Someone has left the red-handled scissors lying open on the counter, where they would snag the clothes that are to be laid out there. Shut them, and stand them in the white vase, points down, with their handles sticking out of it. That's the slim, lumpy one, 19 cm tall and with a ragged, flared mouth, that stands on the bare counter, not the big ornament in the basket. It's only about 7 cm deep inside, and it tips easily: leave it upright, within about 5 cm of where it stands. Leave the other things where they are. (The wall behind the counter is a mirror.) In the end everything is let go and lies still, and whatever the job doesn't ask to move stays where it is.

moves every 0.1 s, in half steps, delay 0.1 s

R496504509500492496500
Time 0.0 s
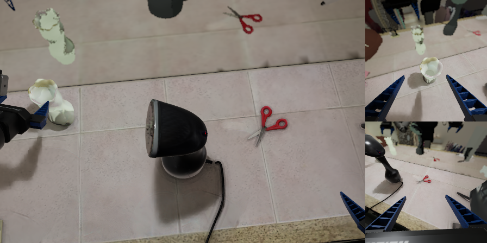C569 R594685288460557572587500549101e607664179 L405693338511563577599501485101e396686233

R491508516498486490500
R488510521499482488500
R488510523499482487500
R487512525499482487500
R489508519498486490500
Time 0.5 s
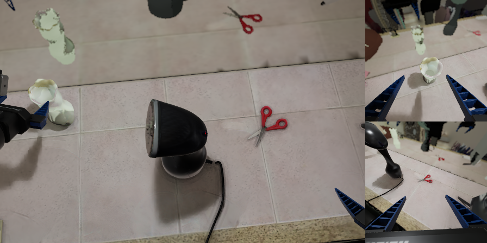C569 R591688293456562565578492561101e612661185 L405693338511563577599501485101e396686233

R490508517499488493500
R490510522500486491500
R487512525499486488500
R487512525499486488500
R491508516499490493500
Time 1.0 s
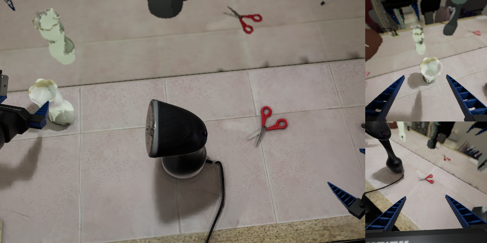C569 R588691298454567558569486571101e617658194 L405693338511563577599501485101e396686233

R493508516499490493500
R490510522500486491500
R489512526500484491500
R489512526500486491500
R492508518499492493500
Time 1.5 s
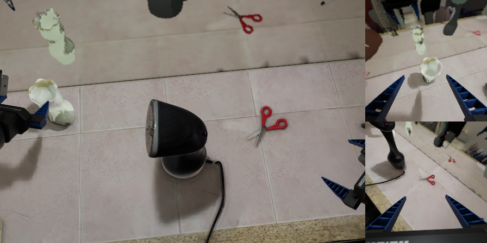C569 R585693304453571552559482579101e620655203 L405693338511563577599501485101e396686233

R492508518500490491500
R490512522500486491500
R489512524500486491500
R488512523498486490500
R490508517499490493500
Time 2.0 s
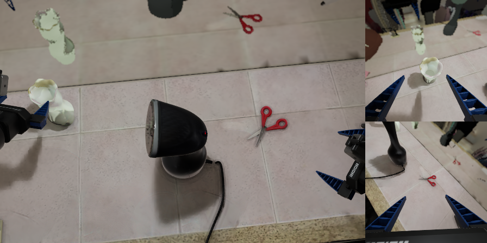C569 R583696308453575546549478585101e622651210 L405693338511563577599501485101e396686233

R492508518500490491500
R491512520500488491500
R489514524500486489500
R489514524498486490500
R491508516499490493500
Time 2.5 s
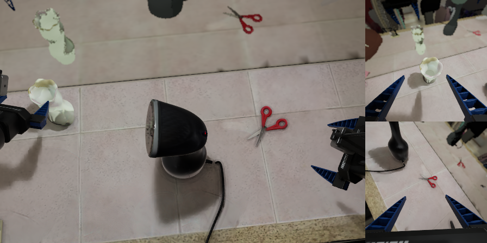C569 R580699313455579540537475590101e623645219 L405693338511563577599501485101e396686233

R493508516499490493500
R491514520500486491500
R489514524500486489500
R490516522499486488500
R493510516499490493500
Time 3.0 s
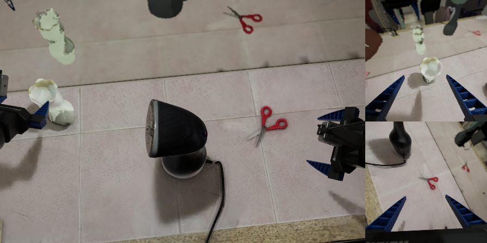C569 R578703318457583535524473593101e622637229 L405693338511563577599501485101e396686233

R495510515499490493500
R492514518500488491500
R492516523499486488500
R493518521497486488500
R502514514498492490500
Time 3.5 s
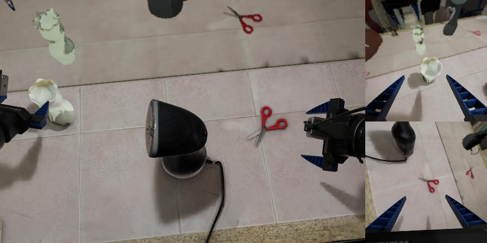C569 R574705323459586530511472595101e617624240 L405693338511563577599501485101e396686233

R502518510498492490500
R497520516498488490500
R493520521499486488500
R494524519497488488500
R494516513497492492500
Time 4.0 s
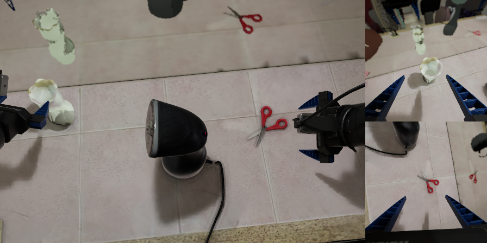C569 R573710327464590524499473596101e608615251 L405693338511563577599501485101e396686233

R496514514500490491500
R495518517500486491500
R491520520498486490500
R492522518499486488500
R494516513499490493500
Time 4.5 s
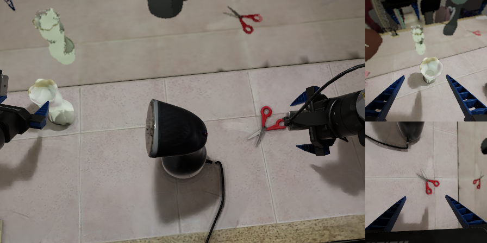C569 R572714331469593520485475596101e601614260 L405693338511563577599501485101e396686233

R494516513499490493500
R494520515498488490500
R490522517499486488500
R492522518499486488500
R495516511499490493500
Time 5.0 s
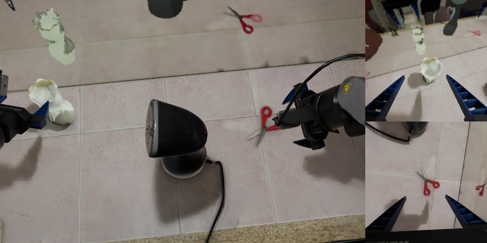C569 R570719335475595516473477593101e595616268 L405693338511563577599501485101e396686233

R495518511499490493500
R494522513500488491500
R491524516500486491500
R494524515498484490500
R496518509499490493500
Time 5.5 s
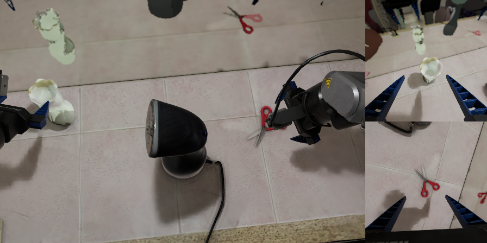C569 R568724338480597512461481590101e589619274 L405693338511563577599501485101e396686233

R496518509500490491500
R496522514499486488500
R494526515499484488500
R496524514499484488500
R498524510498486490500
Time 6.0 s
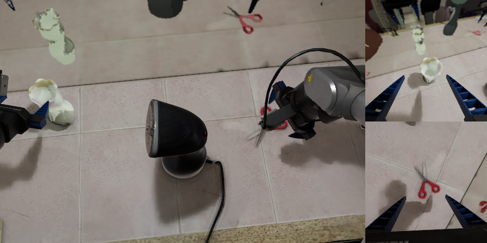C569 R567729341488599509449486585101e583623279 L405693338511563577599501485101e396686233

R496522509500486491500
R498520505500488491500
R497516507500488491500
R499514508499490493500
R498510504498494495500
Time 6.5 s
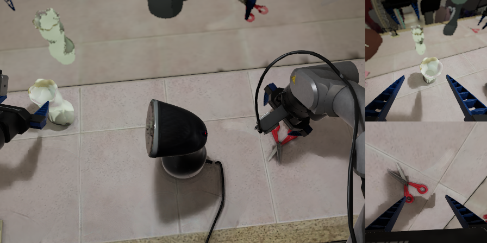C569 R566734343494600508439490578101e578626282 L405693338511563577599501485101e396686233

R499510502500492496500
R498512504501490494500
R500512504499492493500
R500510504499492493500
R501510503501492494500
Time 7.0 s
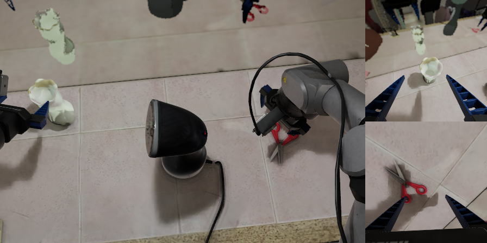C569 R566736344499600507433494574101e575629284 L405693338511563577599501485101e396686233

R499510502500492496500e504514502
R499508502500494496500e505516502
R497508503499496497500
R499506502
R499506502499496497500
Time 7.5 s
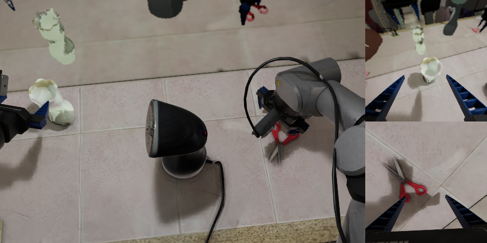C569 R566738344502600506429497570101e574632285 L405693338511563577599501485101e396686233

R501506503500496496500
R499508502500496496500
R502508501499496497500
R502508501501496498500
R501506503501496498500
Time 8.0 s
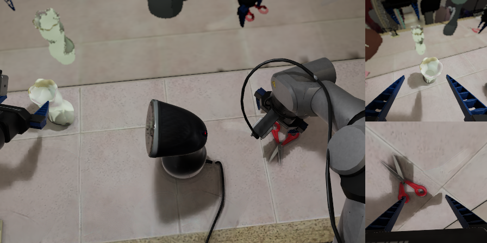C569 R566740345504600506427499568101e573633285 L405693338511563577599501485101e396686233

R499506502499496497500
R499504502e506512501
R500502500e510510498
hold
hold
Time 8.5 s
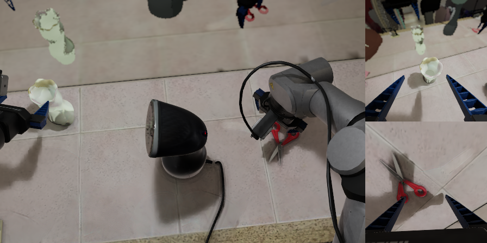C569 R566741345505600506425500567101e574634286 L405693338511563577599501485101e396686233

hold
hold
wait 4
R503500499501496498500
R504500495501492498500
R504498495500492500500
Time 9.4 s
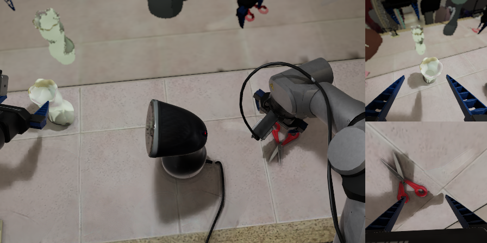C569 R566741345506600506424500565101e574634285 L405693338511563577599501485101e396686233

R506496496500492500500
R503496497500492500500
R501498498500492500500
R503498497502492501500
R504498495502492501500e518500493
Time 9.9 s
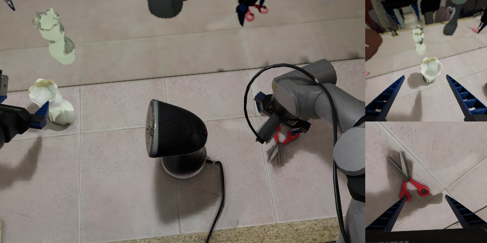C569 R567740344505600507420500560101e576633284 L405693338511563577599501485101e396686233

R504496495500492500500
R501498494499494502500
R502500495500492500500
R503500497500494500500
R503498497500494500500
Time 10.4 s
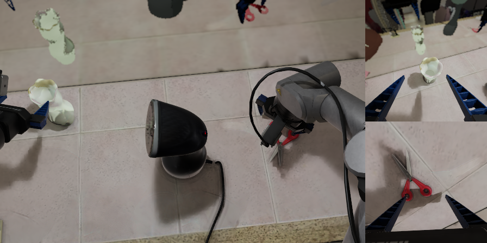C569 R568740342505600507416500555101e579633283 L405693338511563577599501485101e396686233

R504498495500492500500
R504498495500492500500
R503498497502492501500
R503498497502492501500
R503498497500494500500
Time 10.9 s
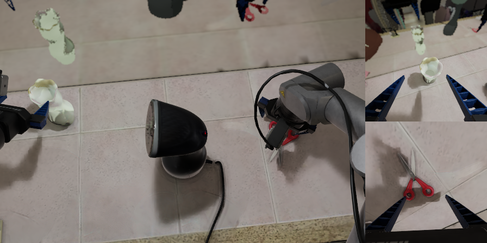C569 R570740341504600507413500549101e581632282 L405693338511563577599501485101e396686233

R503498497501494498500
R503498497501492498500
R504498495500492500500e516504494
R504498495500492500500e517504492
R503502493499494502500
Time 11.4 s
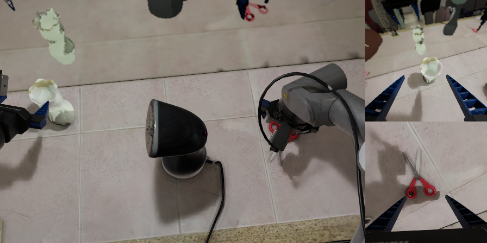C569 R571739340504600508410500544101e583632281 L405693338511563577599501485101e396686233

R502502495
R504502495500494500500
R502502495500492500500
R504502495500494500500
R504502495502494501500
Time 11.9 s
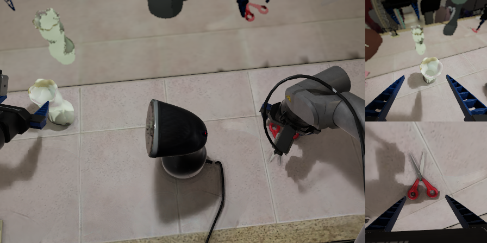C569 R572739339503600507408500540101e585632280 L405693338511563577599501485101e396686233

R504502495502492501500
R504500495500494500500
R503502499
R501506498500496500500
R501508498
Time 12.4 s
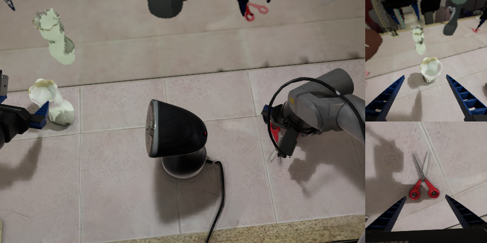C569 R573740338503600508407500536101e587632280 L405693338511563577599501485101e396686233

R503506499500496500500
R503506499
R502504501
R499504502
R499506502
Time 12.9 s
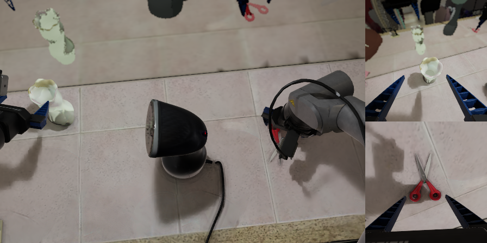C569 R573741338503600507406500535101e587633280 L405693338511563577599501485101e396686233

R499508502
R499508502
R499508502
R499506502
R499506502
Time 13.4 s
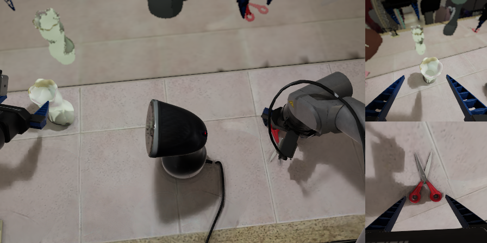C569 R573743338503600507406500534101e586634280 L405693338511563577599501485101e396686233

R497506503
R497508501
R497508501
R499508502
R499506502
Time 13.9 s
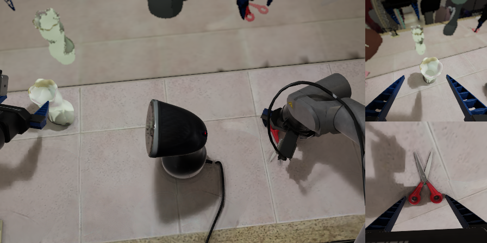C569 R573745338503600508406500534101e586635281 L405693338511563577599501485101e396686233

R497506501
R497506501
R497508501
R499508502
R499508502
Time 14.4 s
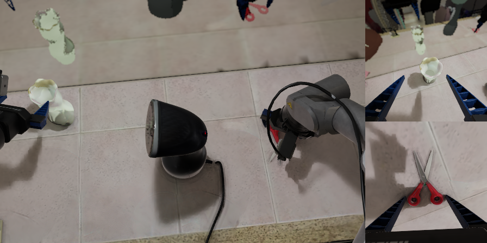C569 R573746339503600508406500535101e586636281 L405693338511563577599501485101e396686233

R500500500
R500500500
R500498500
hold
hold
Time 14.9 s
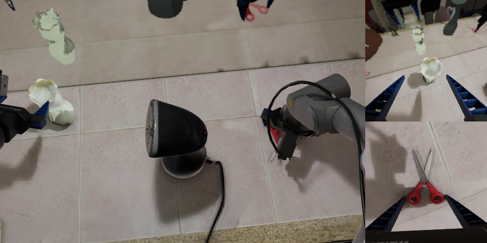C569 R574746339503600508406500534101e586636281 L405693338511563577599501485101e396686233

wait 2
R498498499
R498498499500500500460
R500500500500500500460
R502500501500502500460
R501500498500500500460
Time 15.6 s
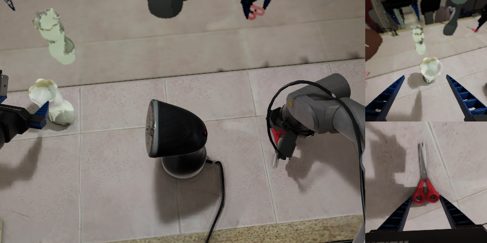C569 R573745339503600508406500534062e586636281 L405693338511563577599501485101e396686233

R501500498500500500460
R500500500500500500460
R500500500500500500460
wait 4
R499486502 L521486498500504500500
R497474503502498501490 L539472495502508501500
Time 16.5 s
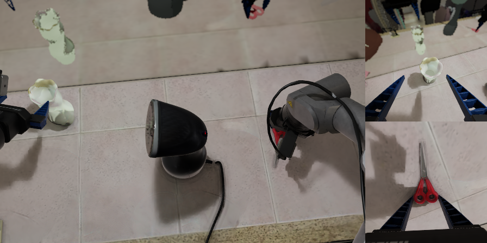C569 R573745338503600507406500534062e587634280 L406692338512563577599501484101e396684234

R495454507507494503490 L566452494503512503495e479464508
R492442508510490502490 L582442492503514503495e472450514
R491434511515484505490 L586436492504518506493
R484436512518480508490 L587438490502518505495
R486436511519480506490 L589436491503518503492e489444535
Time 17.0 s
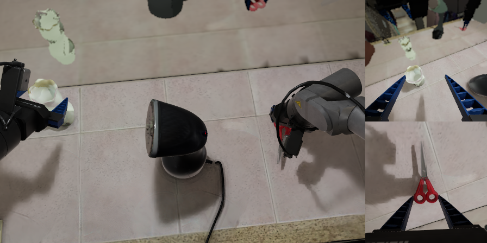C569 R571730341497598519403493521062e593626274 L428677335521561576596503471091e393675240

R484436512519480506490 L591434492503518503494e487434534
R480434511521478507490 L585438491504516506492
R480434511521480507490 L589436491505516504495
R477434512521480507490 L591436492503516503493e510434542
R475434513521480507490 L591436492503518503495e509424539
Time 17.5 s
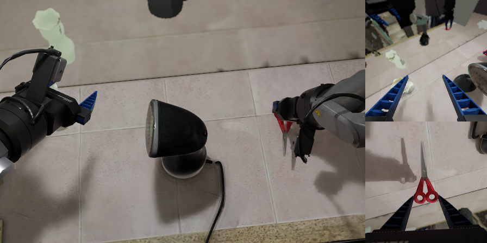C569 R567716343488594533401486503062e601620265 L449662333530560574591506459081e395662250

R473436512521480507490 L582436492504516506492
R473434512522480505490 L587436490503516503494
R474434510522482505490 L592436490504518502492e533432539
R472434509524482506490 L589436491503518503495e534426532
R472434509524482506490 L585436491503516503492
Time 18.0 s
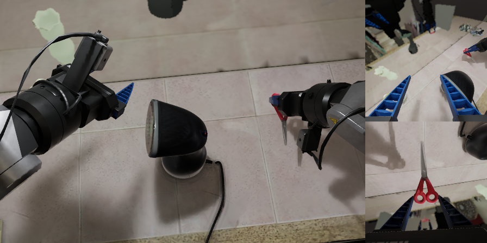C569 R560698345476584548403483481062e607618256 L473645331539560570583510445068e403644261

R470434509522482505490 L590436489503516503494
R468434508524482506490 L590438489503516503492e550430526
R468434508524484506490 L590436489503516503495e549424517
R469434506524484506490 L585434491505514504493
R467432505524484504490 L590436489503516503495
